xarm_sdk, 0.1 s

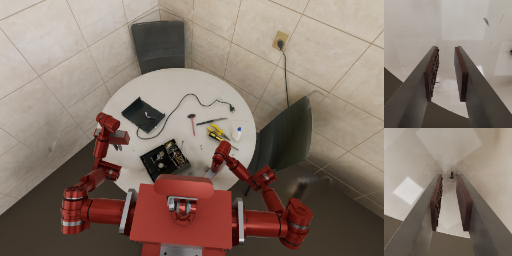R 265 -127 30, 0 0 -100, 80 -60 0, 14. L 388 411 80, -4 -1 -100, -2 -100 1, 16. Camera -119 -17 1225, 51 2 -86, 7 -100 3
right.set_servo_cartesian([264.9, -127.0, 29.7, 179.8, -0.1, 53.1])
right.set_gripper_position(128)
left.set_servo_cartesian([388.0, 410.9, 80.3, 179.4, 2.2, -1.1])
left.set_gripper_position(142)

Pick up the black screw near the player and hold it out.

right.set_servo_cartesian([264.9, -128.4, 26.7, 179.7, -0.1, 53.3])
right.set_gripper_position(127)
left.set_servo_cartesian([388.1, 411.3, 80.3, 179.5, 2.2, -1.0])
left.set_gripper_position(130)
